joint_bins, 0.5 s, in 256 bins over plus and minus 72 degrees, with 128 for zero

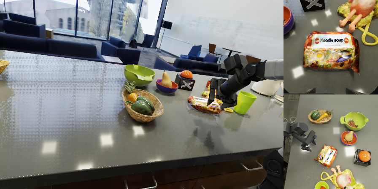R joints 0 76 53 -24 19 19, 335 -42 74, 63 -32 -70, -45 -89 0, 61. Camera -133 549 344, 83 -39 -40, -33 -92 21

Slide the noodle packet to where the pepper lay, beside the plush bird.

122 141 126 146 115 115 89
